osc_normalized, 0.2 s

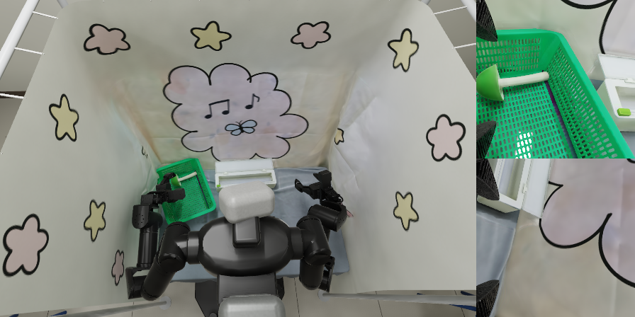R 372 -333 233, 77 22 -60, 27 -96 -1, 92. L 390 322 142, 58 -28 -76, -81 -10 -58, 92. Camera -134 39 1447, 45 -3 -89, -4 -100 1

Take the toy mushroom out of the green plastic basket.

[0.000, 0.000, 0.000, 0.000, 0.000, 0.000, -1.00, -0.020, 0.019, -0.016, 0.026, 0.026, -0.004, -1.00]
